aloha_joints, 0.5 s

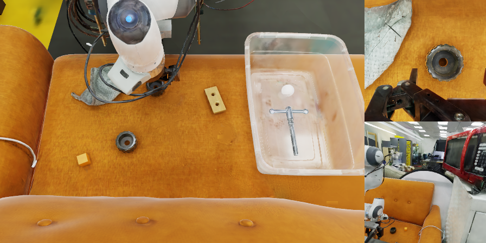R joints -2 69 2 -122 -12 171 10, 326 21 67, -34 1 -94, 1 100 0, 87. Camera 772 103 674, -46 0 -89, 1 100 0
[-0.038, 1.200, 0.040, -2.129, -0.204, 2.980, 0.177, 1.00]

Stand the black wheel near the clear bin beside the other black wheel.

[-0.019, 1.343, 0.027, -2.035, -0.203, 3.033, 0.184, 1.00]
